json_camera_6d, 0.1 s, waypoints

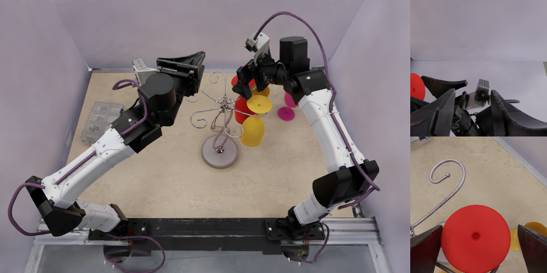R 122 -181 822, -67 -27 69, 65 -67 37, 88. L -17 -193 674, 24 -84 49, 2 -50 -86, 40. Camera 968, 0 -49 -87
{"right": {"position": [0.122, -0.181, 0.822], "rotation": [-0.363, -0.692, -0.624, 0.646, -0.669, 0.366], "gripper": 0.088}, "left": {"position": [-0.017, -0.193, 0.674], "rotation": [-0.972, -0.212, 0.104, 0.018, -0.504, -0.863], "gripper": 0.040}}

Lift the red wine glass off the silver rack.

{"right": {"position": [0.121, -0.179, 0.821], "rotation": [-0.351, -0.698, -0.625, 0.646, -0.663, 0.378], "gripper": 0.090}, "left": {"position": [-0.016, -0.193, 0.673], "rotation": [-0.974, -0.198, 0.107, 0.009, -0.511, -0.860], "gripper": 0.040}}
